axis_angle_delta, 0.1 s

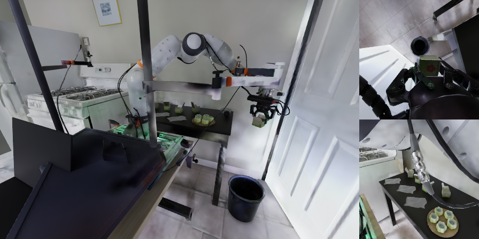R 344 -656 94, 1 -1 -100, 49 87 0, 64. Camera -618 -512 446, 85 37 -38, 40 -92 0

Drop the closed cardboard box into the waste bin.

position: 0.0 0.3 0.9; rotation: 0.83 0.53 -0.15 0.6; gripper: 7.9
